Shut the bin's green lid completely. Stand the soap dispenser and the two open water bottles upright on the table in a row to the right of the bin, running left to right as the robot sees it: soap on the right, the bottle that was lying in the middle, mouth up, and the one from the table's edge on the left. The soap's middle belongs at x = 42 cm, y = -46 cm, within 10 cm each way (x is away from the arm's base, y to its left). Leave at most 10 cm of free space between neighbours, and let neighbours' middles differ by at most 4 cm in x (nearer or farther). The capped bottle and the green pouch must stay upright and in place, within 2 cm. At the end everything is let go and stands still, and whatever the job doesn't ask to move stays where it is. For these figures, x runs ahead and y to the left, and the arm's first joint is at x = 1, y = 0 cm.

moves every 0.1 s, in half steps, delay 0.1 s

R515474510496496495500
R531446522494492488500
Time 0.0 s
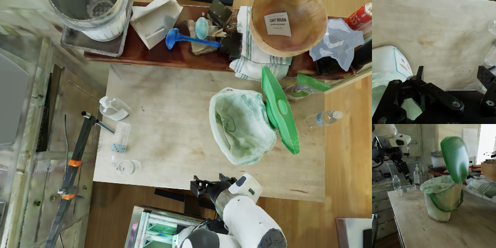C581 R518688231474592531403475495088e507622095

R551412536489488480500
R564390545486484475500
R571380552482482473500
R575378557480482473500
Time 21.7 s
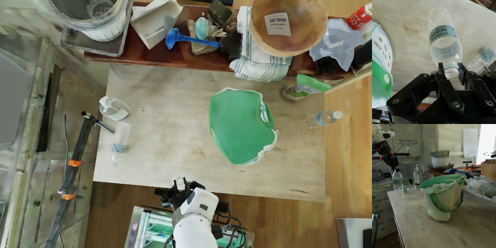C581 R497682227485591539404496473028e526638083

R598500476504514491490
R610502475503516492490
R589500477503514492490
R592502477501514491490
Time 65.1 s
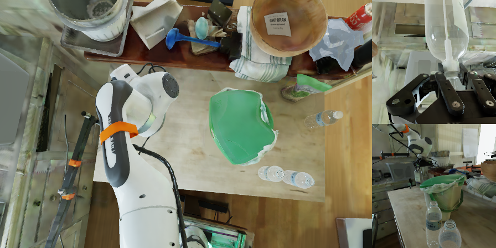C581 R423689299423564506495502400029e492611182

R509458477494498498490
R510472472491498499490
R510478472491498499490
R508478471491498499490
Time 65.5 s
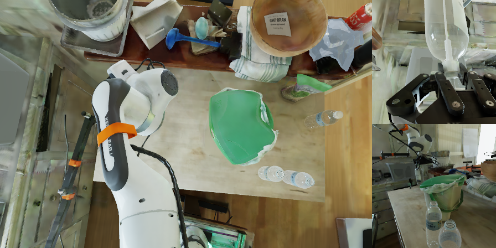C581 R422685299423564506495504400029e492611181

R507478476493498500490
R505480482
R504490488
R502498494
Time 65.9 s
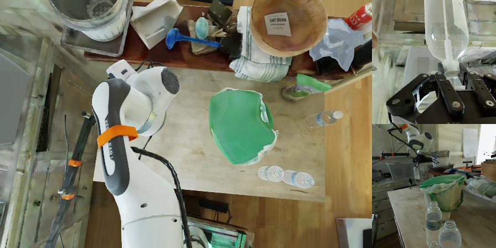C581 R423682297423564504496501400029e494610180

R501506496
R500508497
R500506497
hold
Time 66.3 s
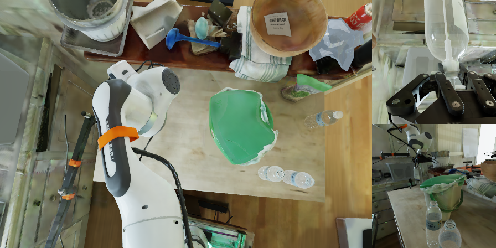C581 R424682296423564503496500400029e494610180

hold
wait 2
R527474497503508500490
R556450493503516500490
R595428486500526500490
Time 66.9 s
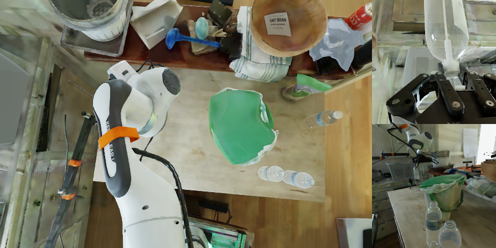C581 R425682296424564504495500400029e495609178

R618416478500534500490
R617422472500534503490
R605432469500532503490
R592446469500530503490
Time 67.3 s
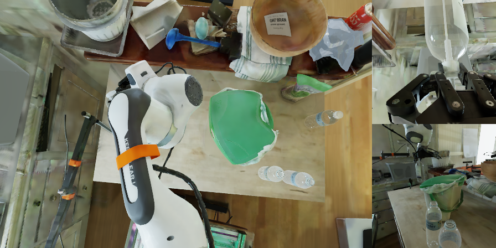C581 R441670295425565515481500402029e504605169

R564466479500524500490
R561470482500524500490
R566468485500526500490
R580462487500528500490
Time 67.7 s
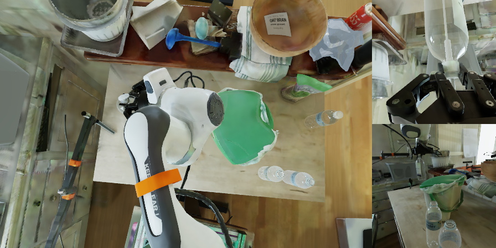C581 R452663291427564523470500405029e512603158

R564466489500522500490
R566462485500524500490
R571460486500526500490
R578456486501530498490
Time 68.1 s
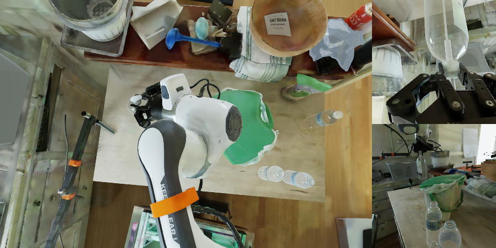C581 R463658289430564531460499409029e518603150

R561464489501524498490
R564462486503526500490
R568462487503528500490
R579458485501532498490
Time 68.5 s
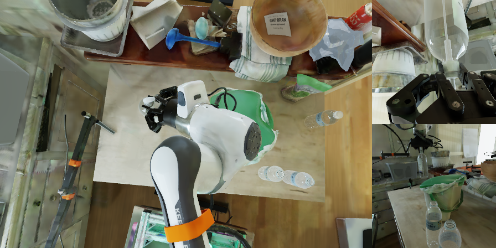C581 R473653287434564539449499414029e521604142

R562466488501526498490
R565462487500526500490
R570462488500530500490
R580460487501534498490
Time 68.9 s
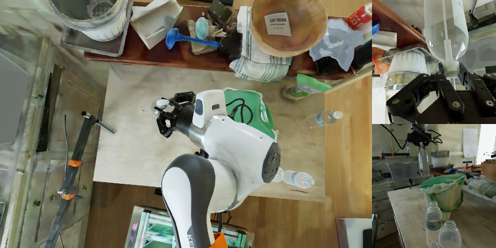C581 R483647284439564546439499420029e523605134

R563468490501528498490
R565466487503528500490
R572464487503530500490
R582462487501534498490
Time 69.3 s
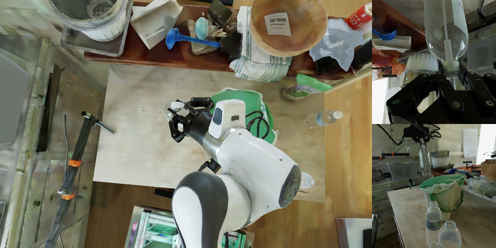C581 R494642281445564553430499429029e524607127

R567468491501528498490
R569468489501530498490
R574468488501532498490
R585466487501536498490
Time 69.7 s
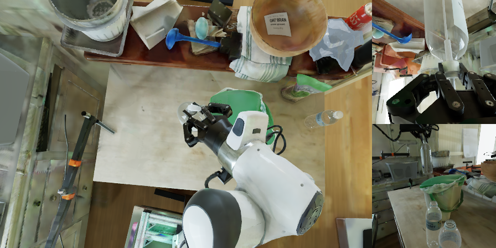C581 R504638279453564560421499439029e522608121

R567472491501528498490
R571472489501530498490
R576474490501532498490
R587472488501536498490
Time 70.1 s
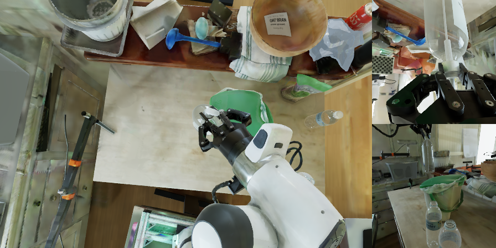C581 R515633276461564566413499450029e519610116

R570476491501530498490
R573476490501530498490
R578476489501532498490
R590476487501536498490
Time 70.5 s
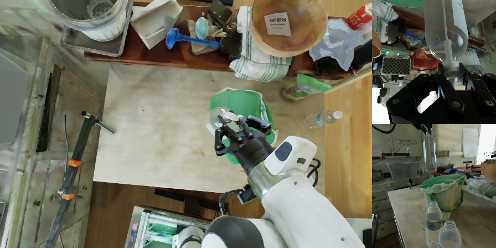C581 R526630273471564571407499462029e516611113

R572480492501530498490
R575482491501532498490
R580482490501534498490
R591482488501538498490
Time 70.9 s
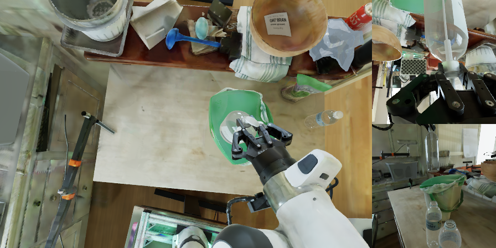C581 R537628269481564574403499476029e512611111

R575486491501530498490
R577488491501530498490
R583488490501532498490
R595488486501536498490
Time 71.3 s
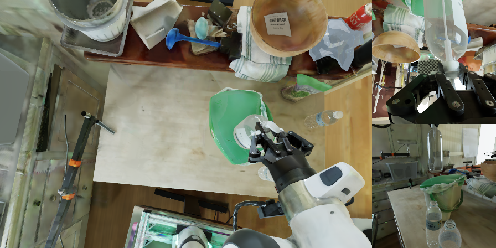C581 R549626266492565576401499490029e508612110

R576490492501530498490
R579494492501530498490
R583496493501532498490
R597498490500536497490
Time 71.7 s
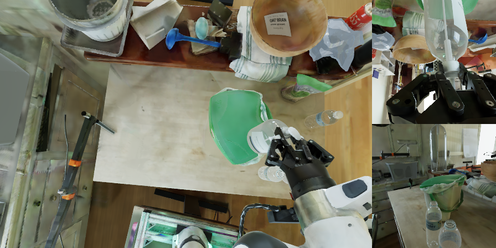C581 R560625263502564577400499504029e505612110

R581498496500530497490
R584502498500530497490
R592504498500532497490
R604508495500536497490
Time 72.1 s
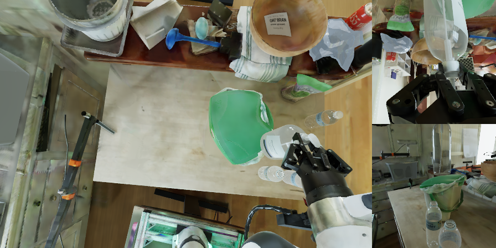C581 R571626259512564576401499517029e502611111

R586506499500530497490
R587508498500530497490
R590510497500532497490
R602512494500536497490
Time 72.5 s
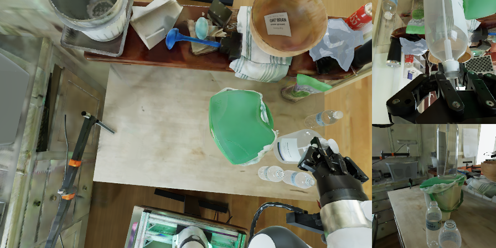C581 R582627256523564573405499531029e500610114

R586510496500530497490
R588512496500530497490
R594514495500530497490
R605518490500534497490
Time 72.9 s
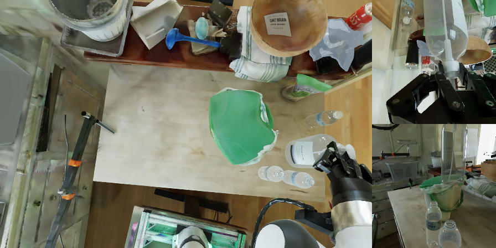C581 R594629253533564569410499543029e498608118

R587514495500528497490
R589516494500530497490
R592518494501532498490
R603522489501536498490
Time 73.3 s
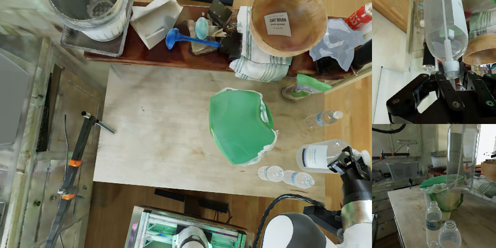C581 R605632249542565564417499555029e498607123

R587518495500528497490
R589522494500530497490
R593524492500532497490
R602526486500536497490
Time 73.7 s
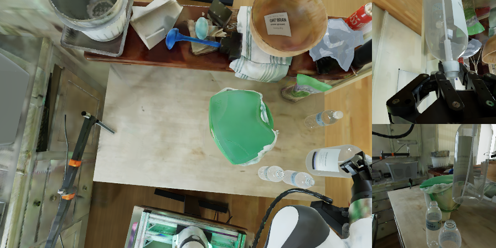C581 R615636246550565557425499566029e498605129

R589520492501528498490
R590524490501528498490
R594528488501532498490
R600534482501536498490
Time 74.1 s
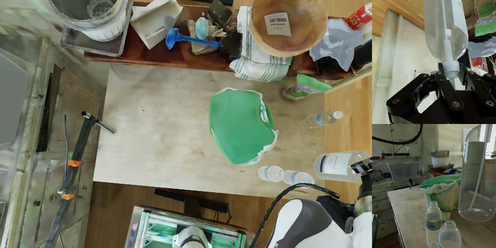C581 R625641242558565550435500576029e499604135

R582526491501528498490
R581532489501530498490
R582538484501532498490
R585542479501536498490
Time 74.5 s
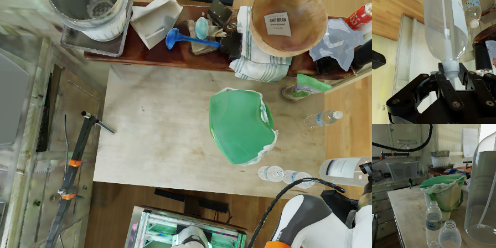C581 R634647238565565540447500585029e501603141

R580554473501538498490
R575564470503540500490
R564562472503536500490
R548568470506536499490
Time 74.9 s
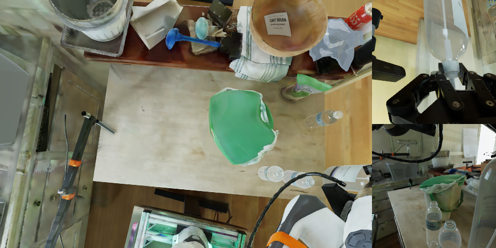C581 R642655232571565526464502593029e503602148

R535574468506534499490
R522582464506536499490
R516562474504524501490
R506564477504524501490
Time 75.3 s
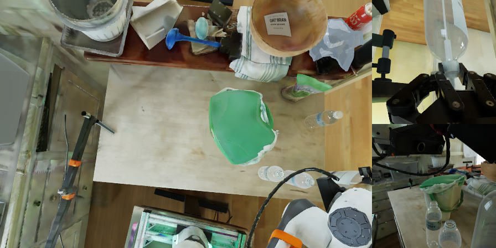C581 R645666226575564514481502598029e505602152

R502568477504524501490
R497580473503528500490
R499568477502524501490
R503564482502522501490
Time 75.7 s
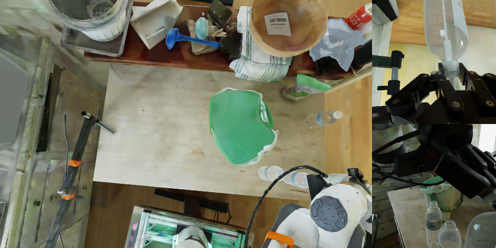C581 R643677223577564506491501600029e505602154

R506556487502520501490
R510552490503518500490
R510548492502516501490
R512540494502514501490
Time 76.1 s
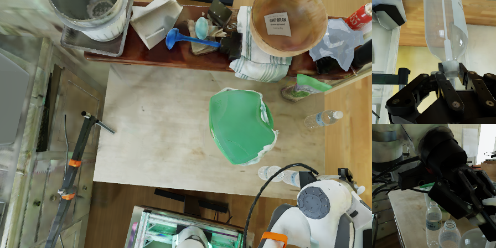C581 R641685221577564500499501600029e507603156

R513528495502510501490
R514522498502508501490
R516522499502506501490
R516522499
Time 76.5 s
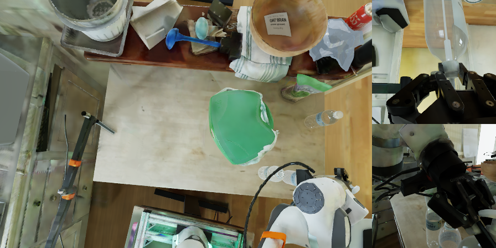C581 R641689221576564498503500600029e509603156

R516522499
R516522499
R516522499
R516518499
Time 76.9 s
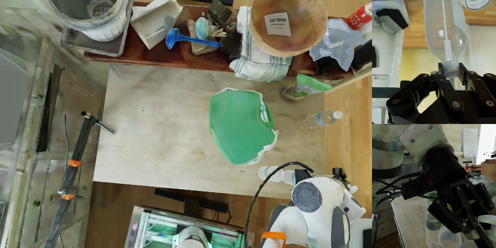C581 R641691221576565497503501600029e510603157

R514514500
R514510500
R514506500
R514506500
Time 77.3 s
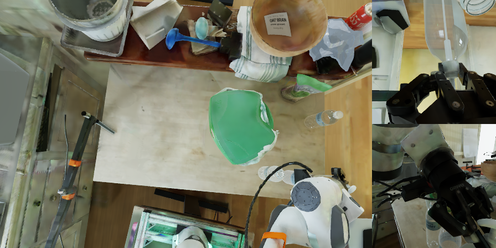C581 R641693221576565497503501600029e511603157

R514504500
R514504500
R513502502
R512498504
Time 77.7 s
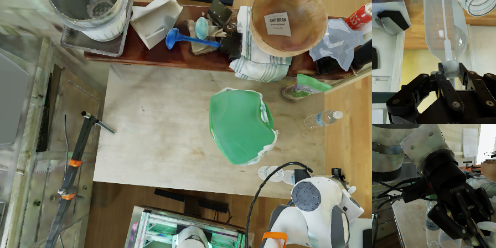C581 R642693220576565497504500600029e512603157

R507498505
R503498502
hold
hold
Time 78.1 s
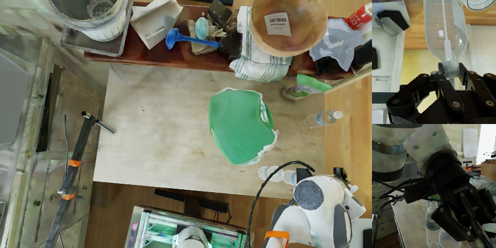C581 R643693221576565496505500600029e513603158

hold
R498500499498500499540
R498500499498500499540
R497500500501500498540
